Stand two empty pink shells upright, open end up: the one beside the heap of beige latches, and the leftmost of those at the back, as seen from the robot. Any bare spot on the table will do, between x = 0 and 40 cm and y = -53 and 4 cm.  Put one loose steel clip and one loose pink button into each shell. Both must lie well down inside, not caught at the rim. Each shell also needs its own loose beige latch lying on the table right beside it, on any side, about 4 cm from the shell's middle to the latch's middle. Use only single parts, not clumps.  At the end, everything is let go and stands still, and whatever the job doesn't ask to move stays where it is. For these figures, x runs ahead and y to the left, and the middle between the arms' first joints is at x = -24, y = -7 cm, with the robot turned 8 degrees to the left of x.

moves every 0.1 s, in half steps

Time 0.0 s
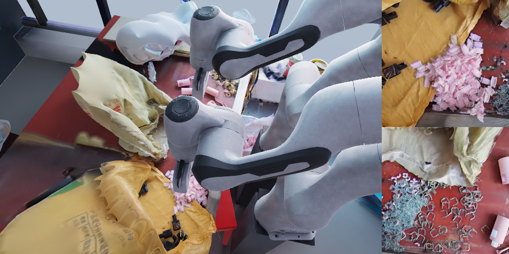C557 R511677409500600499521501598078e623590386 L499680335504600501519498598079e608590312

R514518521500502500470 L497496472
R528534539500506500470 L494494444
R544552558500508500485 L492490418498500502500
R539548552502506500507 L495490426
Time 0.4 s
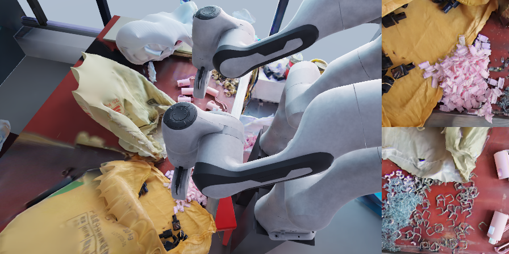C557 R514680413501600498525502597047e623590386 L497680329503600501518498598079e609590312

R544552556502504502500 L498488424
R546554560504504502500 L500488420
R551560567504506504500 L499486410498504502500
R544548554 L501488428
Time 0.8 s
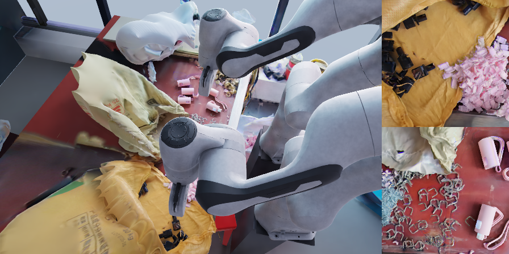C557 R519687420501600498529502596047e623590385 L496679319502600501517499598079e610591313

R546550554504504502500 L501488426
R546552556504504502500 L502488421
R551558565504504502500 L501486409
R541548552 L503488427
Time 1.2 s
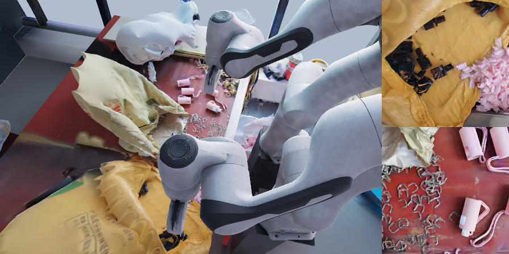C557 R525693428500600499533501595047e622590384 L495677308500600501517499598079e610591313

R544552554502504500500 L501490426
R544554556502504500500 L500490422498504496500
R548560561502504500500 L499490414
R541552550 L501494426
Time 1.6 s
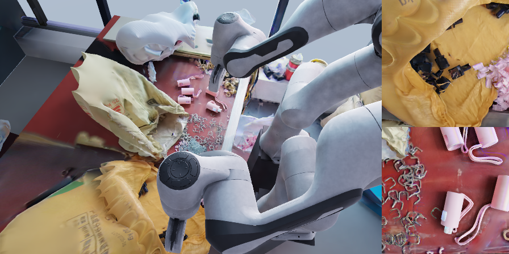C557 R530700435500600499536501593047e619589385 L494675298498600501517499598079e610591313

R539548544502502500500 L499496434497502494500
R532542539504502500500 L500498442497504494500
R530538537 L499498448497504494500
R529534533502500500500 L499498452497504494500
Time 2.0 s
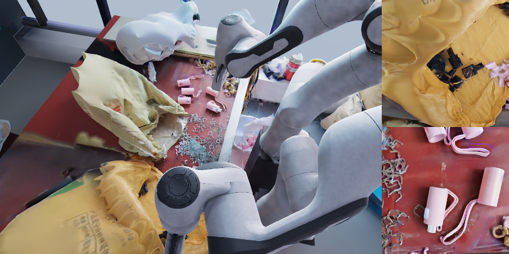C557 R533704440500600499538501592047e615587386 L494674291498600501517500598079e609590313

R527530527 L500498458497504494500
R524526524502500500500 L502500462497504494500
R522524520 L503500466499504494500
R520522520 L503502468499502494500
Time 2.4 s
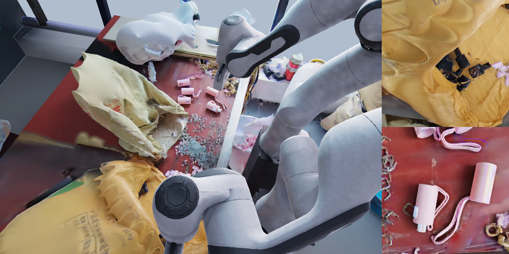C557 R536707444500600499540501592047e612586387 L493674287498600501518500598079e607590313

R520522518 L503500468499502494500
R522522518502500500500 L503500470497504494500
R520518514 L503502474497504494500
R515516511 L504502480497504494500
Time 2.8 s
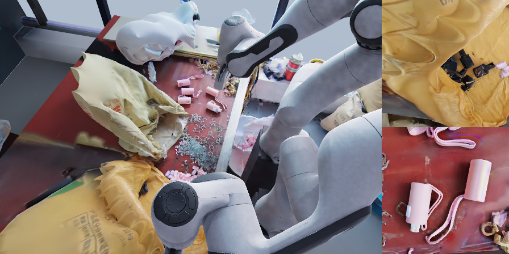C557 R537709445500600499541501591047e611586388 L493673284498600501517500598079e606589313

R513512507 L507504485497504494500
R511510505 L507504487497504494500
R511508505 L507504487499502494500
R511508505 L505502489
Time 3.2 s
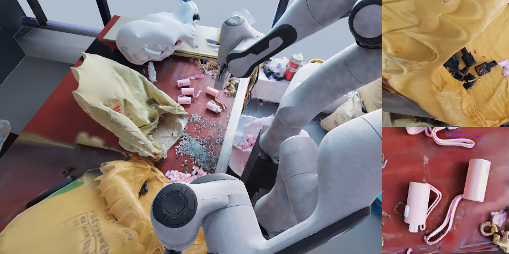C557 R537709446501600499541500591047e610586389 L493674283499600500518500598079e606589313

R511508505 L503500492
R508506503 L502500496
R504504502
hold
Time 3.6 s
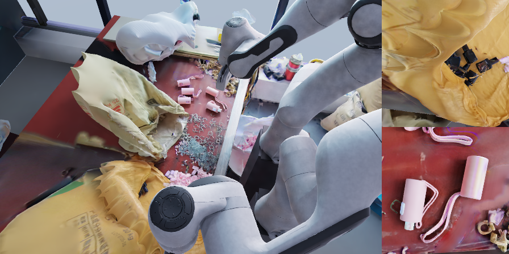C557 R538710446500600500540500592047e609586389 L494674282500600500518500598079e605589313

hold
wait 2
R490520517495502492500
R479540536490504485500
R469558551488506479500
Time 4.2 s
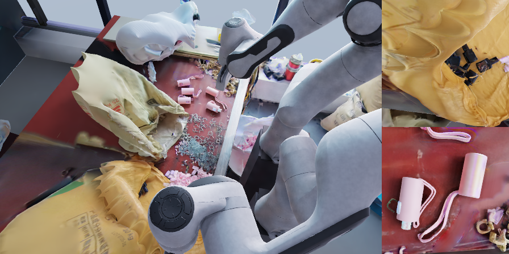C557 R539712448503600499541500591047e605585392 L494674282501600500518500598079e605589313

R456572565490510483500
R446580566493512489500
R444580562495512492500
R454564545495510494500
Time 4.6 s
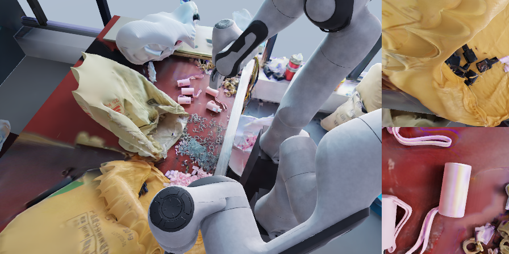C557 R535720455507600496545500590047e589584402 L494674282501600500518500598079e605589313

R457554536500510500500
R461546528503510506500
R464538522503512508500
R468534517503510508500
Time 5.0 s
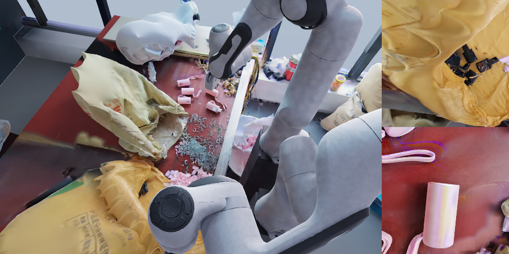C557 R532728461505600498549499587047e577587409 L494674282501600500518500598079e605589313

R469528513503508506500
R471524509503508506500
R471522507501506506500
R470520505501506506500
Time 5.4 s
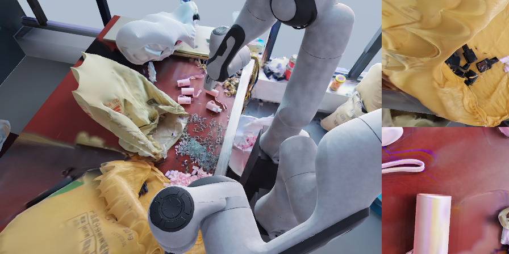C557 R531732463502600500552499585047e572589411 L494674282501600500518500598079e605589313

R470520505501506506500
R472518505500506504500
R476514504
R478508502
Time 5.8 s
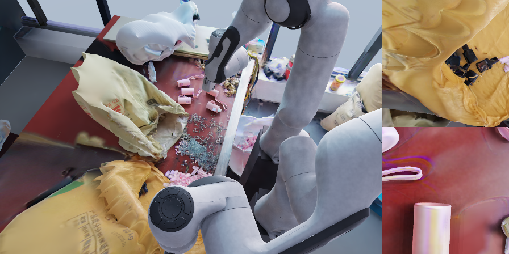C557 R530734464501600501553499585047e569590413 L494674282501600500518500598079e605589313

R480504502
R480502500
R482502498
R482502498
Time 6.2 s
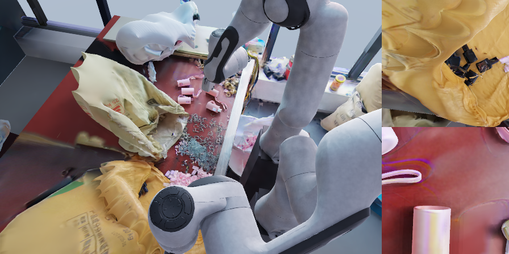C557 R529734464501600501554499584047e568590413 L494674282500600500518500598079e605589313

R484502498
R490502499
R496502500
hold
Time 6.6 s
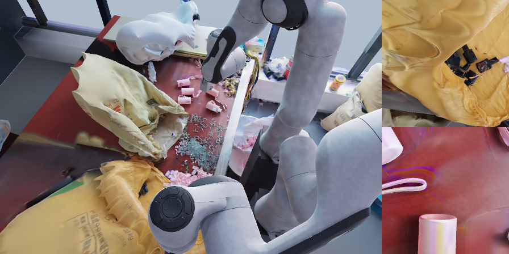C557 R527734464500600501554499584047e567591413 L494674282500600500518500598079e605589313

hold
hold
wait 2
R494518501492498497500
R488534503485498495500
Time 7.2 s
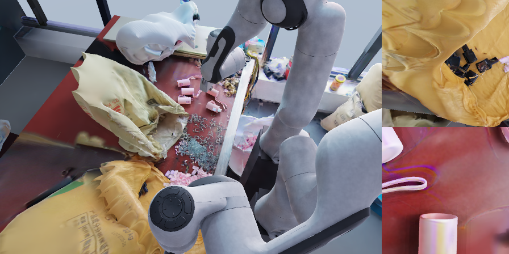C557 R527735464500600499554501584047e566591414 L494674282500600500519500598079e605589313

R485546508483498494500
R487540511487498495500
R489540511491498495500
R491536507494498497500
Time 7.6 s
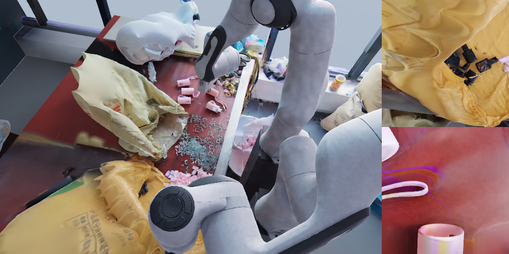C557 R525740464502600493554505584047e562594417 L494674283500600500519500598079e605589313

R492532505494498497500
R492530503494500497500
R494520503
R496518502
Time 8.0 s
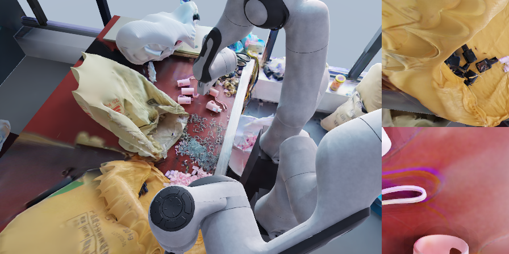C557 R524744465504599490553506584047e558597420 L494674283500600500519500598079e605589313

R498518502
R498520500
R500520500
R500516502
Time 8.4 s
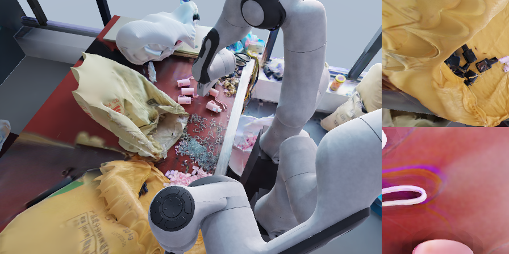C557 R524746464504599489553507584047e556598421 L494674283500600500519500598079e605589313

R498510504
R498506504
R498502504
R498502504
R498502504
R498502504
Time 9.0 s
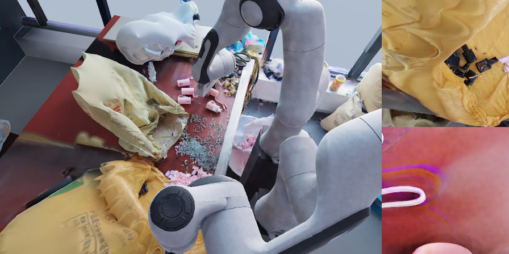C557 R524747464504599489553507584047e556599422 L494674283500600500518500598078e605589313

R500502504
hold
hold
hold
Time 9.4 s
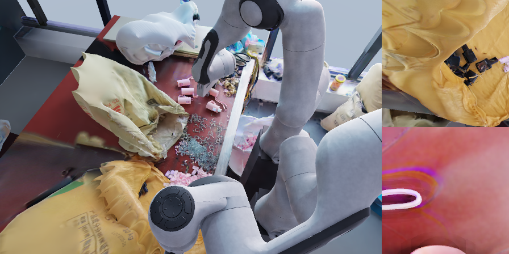C557 R524747465504599490553507584047e556599422 L494674283500600500518500598078e605589313

hold
hold
hold
R500498500500498500475
R500498500500498500475
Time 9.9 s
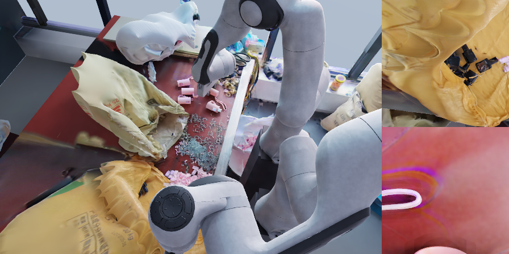C557 R524747465504599490553507584033e556599422 L494674283500600500518500598078e605589313

R500498500500500500488
R500500500500500500492
R500500500500500500492
R500500500500500500492
R498480500502498502490
R496462502502496504490
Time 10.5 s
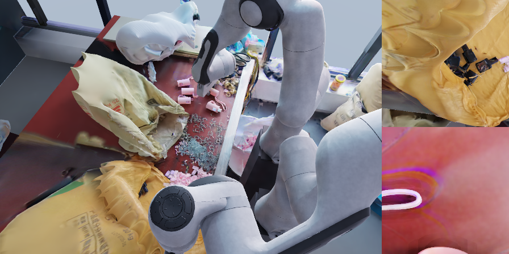C557 R524747465504599490553507585031e556599422 L494674283500600500518500598078e605589313

R489462509511488511490
R485466514518480516490
R483480514526472521490
R485492512529468525490
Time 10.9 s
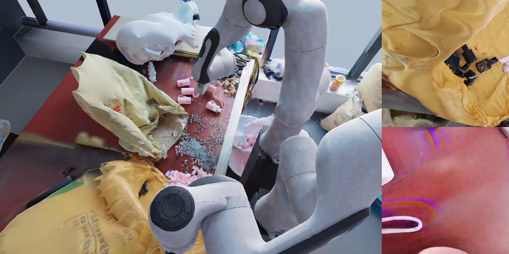C557 R520744468496600500544502590031e558598423 L494674283500600500518500598078e605589313

R487498509529466527490
R489502511527464527490
R491504513523464528490
R493504513521464530490
